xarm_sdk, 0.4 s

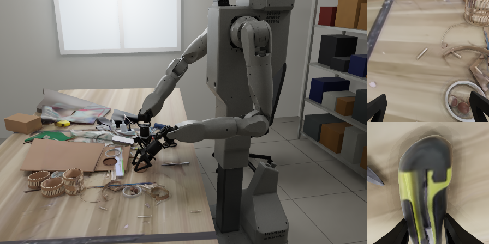R 482 -226 14, 1 0 -100, 50 86 1, 37. L 593 304 175, 77 11 -63, 0 -98 -18, 89. Base. Camera 713 1691 890, -23 -91 -34, -97 24 0
right.set_servo_cartesian([482.2, -225.9, 14.2, 179.7, 0.6, 149.8])
right.set_gripper_position(347)
left.set_servo_cartesian([592.7, 304.5, 174.7, -164.4, -49.0, -12.1])
left.set_gripper_position(840)
base.move(0.0, 0.0, 0.0)

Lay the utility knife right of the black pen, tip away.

right.set_servo_cartesian([433.5, -202.7, 36.9, 180.5, -0.6, 152.4])
right.set_gripper_position(0)
left.set_servo_cartesian([592.7, 304.5, 174.6, -164.4, -48.9, -12.1])
